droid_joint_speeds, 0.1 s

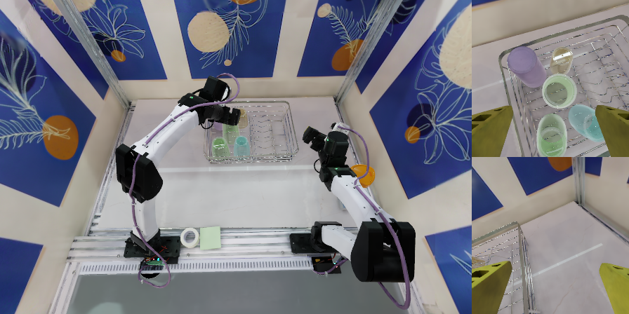R joints -2 64 32 10 10 23, 367 -349 191, 90 -21 -37, -32 -90 -28, 93. L joints -32 114 110 -47 -6 -10, 457 36 223, 59 -24 -77, -34 -94 3, 93. Camera -118 -7 854, 51 0 -86, -2 -100 -1

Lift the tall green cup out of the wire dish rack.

[0.00, 0.00, 0.00, 0.00, 0.00, 0.00, 0.00, 0.01, 0.03, 0.03, 0.00, 0.03, 0.03, 0.00]
